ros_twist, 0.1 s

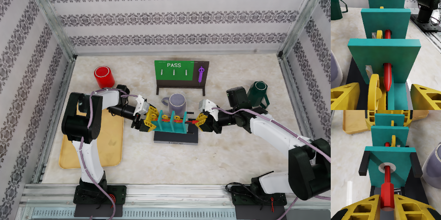R 246 -81 146, 11 84 -52, 98 -18 -7, 12. L 278 93 102, -21 -93 -29, -98 19 9, 52. Camera -185 17 963, 51 3 -86, 1 -100 -3

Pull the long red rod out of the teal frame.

right_twist: {linear: {x: -0.006, y: -0.037, z: 0.008}, angular: {x: -0.05, y: -0.01, z: 0.02}}
right_gripper: {position: 0.000}
left_twist: {linear: {x: 0.000, y: 0.000, z: 0.000}, angular: {x: -0.02, y: -0.03, z: 0.00}}
left_gripper: {position: 0.037}
